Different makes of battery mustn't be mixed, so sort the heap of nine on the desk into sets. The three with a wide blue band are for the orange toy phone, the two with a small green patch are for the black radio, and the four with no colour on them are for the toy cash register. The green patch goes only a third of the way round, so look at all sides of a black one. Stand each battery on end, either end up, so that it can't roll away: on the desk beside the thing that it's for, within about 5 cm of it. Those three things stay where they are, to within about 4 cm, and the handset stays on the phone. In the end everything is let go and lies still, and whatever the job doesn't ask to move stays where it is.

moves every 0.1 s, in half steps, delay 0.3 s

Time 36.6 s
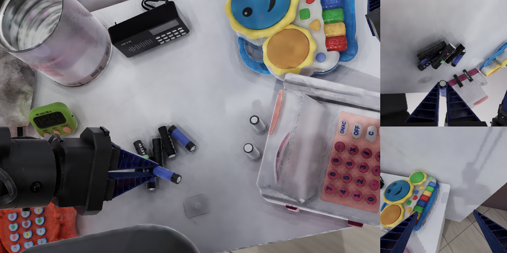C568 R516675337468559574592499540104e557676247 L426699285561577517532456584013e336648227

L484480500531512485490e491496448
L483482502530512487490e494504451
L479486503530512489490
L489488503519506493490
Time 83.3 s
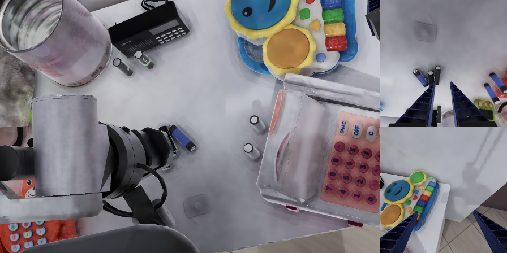C568 R516675337468559574592499540104e557676247 L423702288494599516409501459030e370606262

L506526500516514510500
L504524499513512512500e529522522
L501520496507506506500e515522514
L501520498
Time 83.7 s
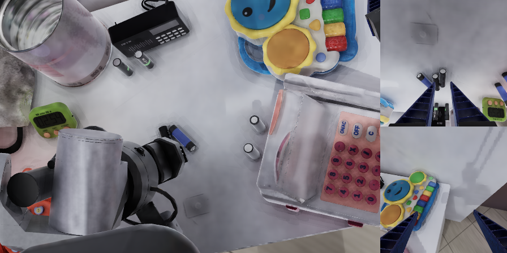C568 R516675337468559574592499540104e557676247 L425706289494596528405503469030e373608264

L499516498
L499514498
L500508500500500500470
L500504500500500500470
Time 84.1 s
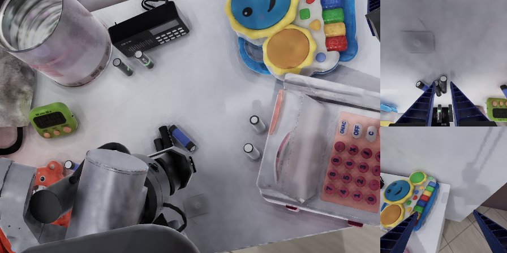C568 R516675337468559574592499540104e557676247 L425710289491594533404500473030e376611267

L500502500500500500483
L500502500500500500487
L500502500500500500487
L500502500500500500487
